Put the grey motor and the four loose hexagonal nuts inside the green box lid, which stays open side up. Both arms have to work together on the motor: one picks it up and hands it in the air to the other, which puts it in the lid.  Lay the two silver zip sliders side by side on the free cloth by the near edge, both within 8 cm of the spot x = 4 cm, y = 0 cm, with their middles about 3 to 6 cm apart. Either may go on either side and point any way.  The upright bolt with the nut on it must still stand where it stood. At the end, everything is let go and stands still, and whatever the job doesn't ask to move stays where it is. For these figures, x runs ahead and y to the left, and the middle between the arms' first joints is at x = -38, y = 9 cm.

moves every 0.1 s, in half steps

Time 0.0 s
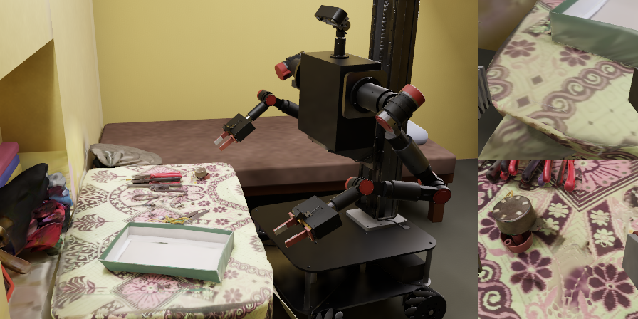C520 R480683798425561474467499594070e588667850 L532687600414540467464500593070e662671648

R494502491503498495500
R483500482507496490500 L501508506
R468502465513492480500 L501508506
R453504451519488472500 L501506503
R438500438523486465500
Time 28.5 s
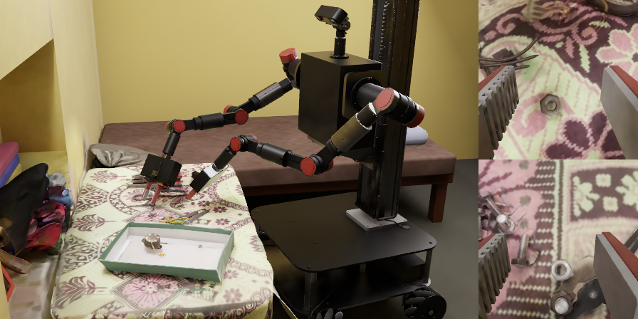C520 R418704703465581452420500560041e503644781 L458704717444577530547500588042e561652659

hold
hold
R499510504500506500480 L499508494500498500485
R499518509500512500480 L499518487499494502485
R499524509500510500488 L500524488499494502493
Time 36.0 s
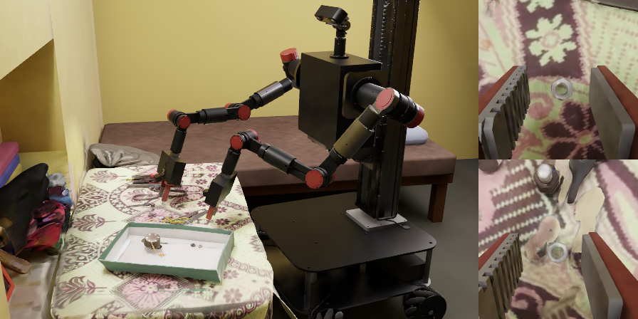C520 R430706715472595486455500589029e505638772 L477707677468594512534500594030e563656643

R497520505 L502520497
R498520503 L503518499
R499516502 L503516499
R499512502 L500512500
R500508500 L500508500
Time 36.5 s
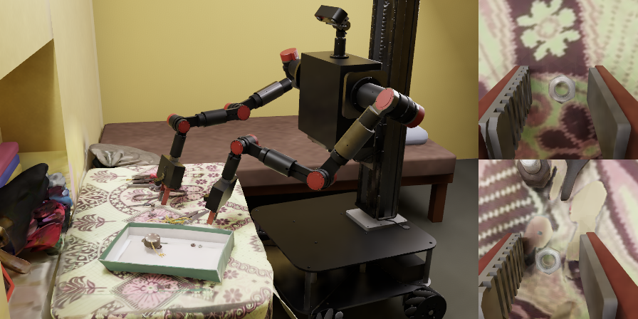C520 R429711715471595486454500589027e504638773 L477711677469594511534500594028e564657642

R500504500500500500473 L500504500501500498472
R500500500500500500473 L500502500501500498472
R500500500500500500483 L498500499500500500482
R500500500500500500490 L500500500500500500490
R500500500500500500490 L500500500500500500490
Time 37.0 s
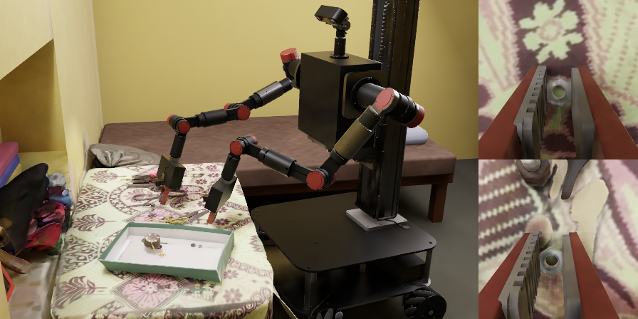C520 R429711715471595486454500589011e504638773 L477712677469594512535500594012e564657642

R500500500500500500490 L500500500500500500490
R500484500 L500486500
R500468500 L500472500
R510444492 L501444498
R520424484500496500490 L499416494
R552446457500486500490 L497416465500494500490
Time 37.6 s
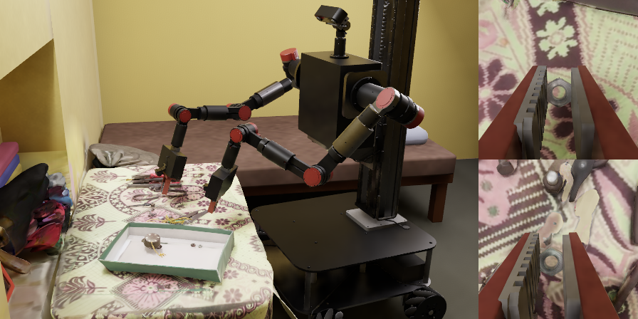C520 R432699713472595485452500588011e506638771 L478699675470595512534499594012e561654641

R579478434500478500490 L495428435500488500490
R595494424500474500490 L493460405500484500490
R603502419501474498490 L493488383499482497490
R602502416498474499490 L494498377498480496490
R601502418498472499490 L493498376498480499490
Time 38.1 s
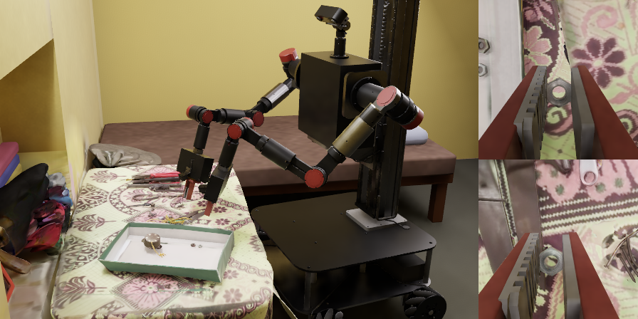C520 R458697692477595478432500574011e518642762 L476691647470595506518499598012e560651630

R599504421501474498490 L494508391498482499490
R597504420500474500490e548488462 L497516405499484497490
R575530439500480500490e542498475 L498540444501492498490
R552556460500488500490 L498562477
R524556485 L500566493
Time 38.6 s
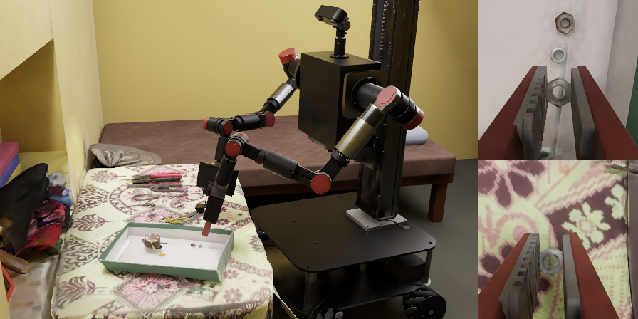C520 R477704677481595475421500561011e528641756 L475699631470595504510499600012e563652623

R505544496 L501560498e515522514
R500528500 L500548500e512516515
R500514500 L500536500
R500506500500500500514 L500518500500498500514
R500502500500500500513 L500504500500498500512
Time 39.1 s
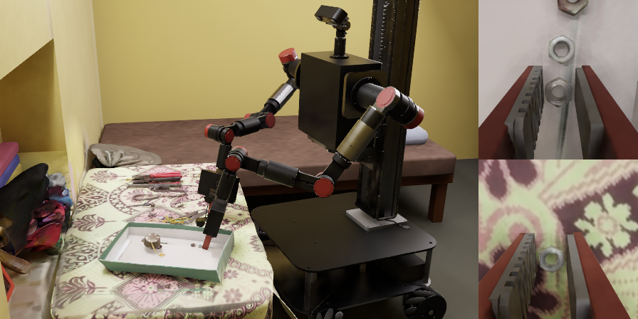C520 R478710676481595475420500560019e528642756 L475711631471595504509499600019e566656625

R500500500500500500508 L500500500499500502506
hold
hold
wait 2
R500486500 L500486500
R500470500 L500472500
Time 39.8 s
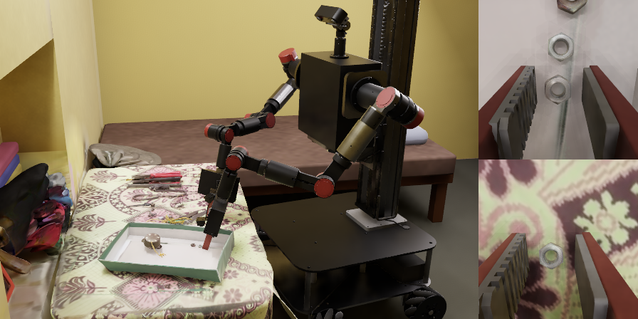C520 R478709677482595475420500560023e528642756 L475709631470595503509500600023e565656625

R489444502499502502500 L500446500
R477424506496502502500 L500420500
R439444517491508506509 L501426517
R402472527488514511509 L500440536501500503500
R383488533486514515512 L501470572502498508507
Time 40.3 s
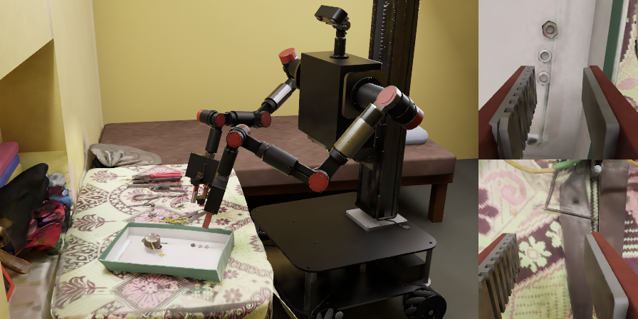C520 R462696681473591470424499566034e523642759 L475692636468595503508500600025e562652627

R379498536486516515508 L502502599500496512507
R398516539488514511507 L504512615500498512509
R420530534490508508500 L507516617501496510506
R452536526496504502500 L505514618502496511508
R476534518 L506514616501498513506
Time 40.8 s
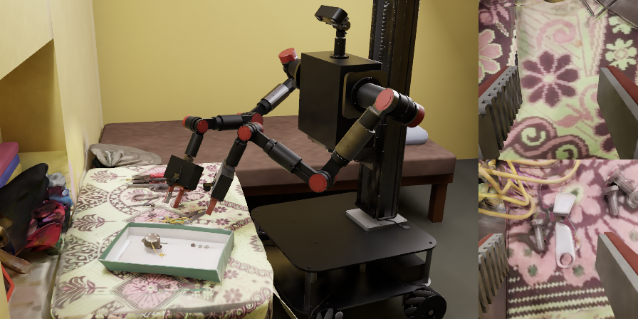C520 R441702689464586465431500572044e516645766 L476695667458591502504500600039e566659643

R489522510 L505528587501498510506
R494512506 L504538560
R498504503 L503538528
R500500500 L500536507e518514509
L498524499e513510506
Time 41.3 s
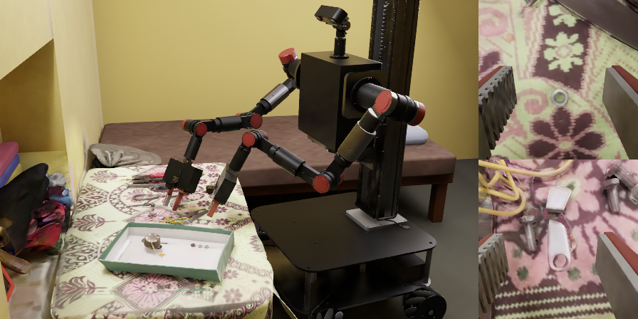C520 R440704690464586465430500572044e516645767 L477704677455589502503499600044e570663650

L500512500
L500504500
hold
hold
hold
R495500497498502503479 L504508498501500503483
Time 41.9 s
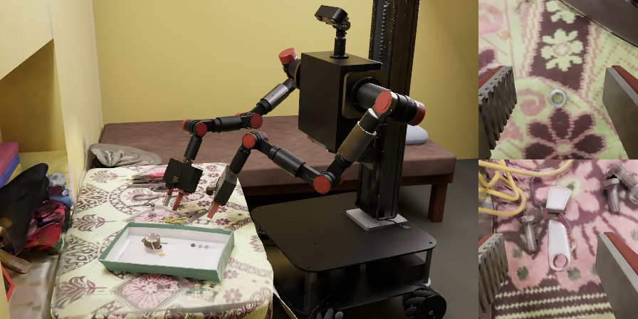C520 R440704690463586465431500572039e516645767 L477705677455589502503499600040e571663650

R491500492497504505479 L505516496501498503483
R484504485493508507488 L505524496499498502491
R474504478490510512500 L504524498
R473506475489510514500 L504520498
R475508476490510512500 L501518498
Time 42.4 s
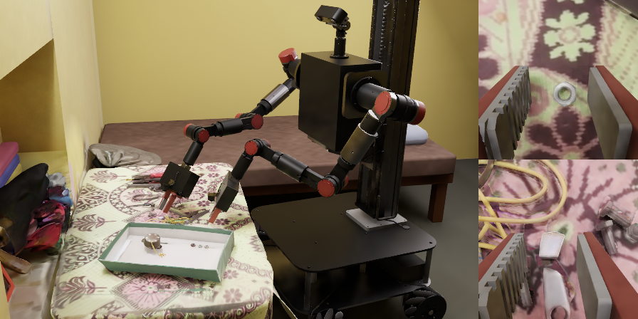C520 R433706685452579461437500578024e517646767 L477710677453588502503500600029e574666649

R480506482493508510500 L500512500
R488508490496504507500 L500508500
R494502494 L500504500500500500472
L502502501500500500472
L500500500500500500482
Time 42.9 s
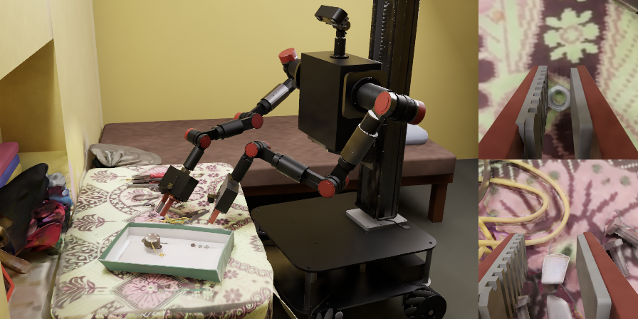C520 R431707683448576460439500579024e517645766 L477711677452588501503500600011e575666649

L500500500500500500490
L500500500500500500490
L500502500500500500490
R498510503 L500500500
R496518507501502498500
R496518507
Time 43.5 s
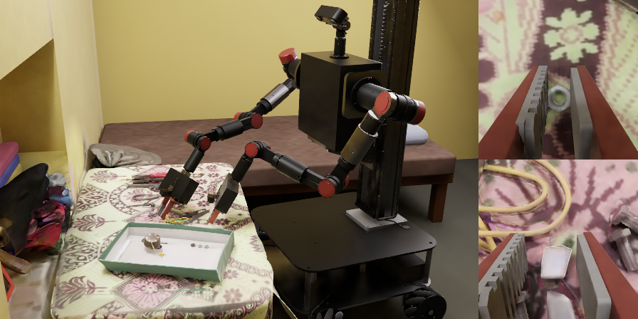C520 R432709683449577461440500580024e516645766 L477711677453588501503500600011e575666649

R498518506
R498510503
R499508502
R500504500500500500476
R500502500500500500476
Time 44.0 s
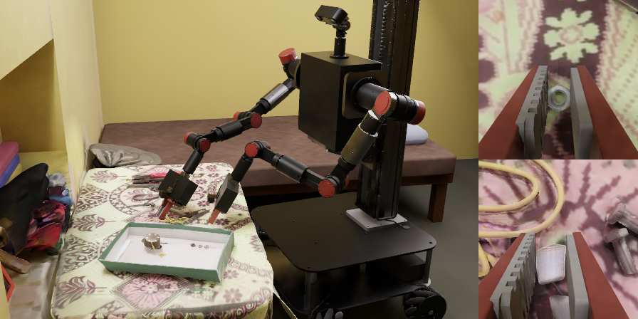C520 R431711683448576461440500580014e516644766 L477711677453588501503500600011e575666649

R500500500500500500486
R500500500500500500488
R500500500500500500488
R500500500500500500488
R500486500 L500486500
R500472500 L501474498
R509446504 L507450478
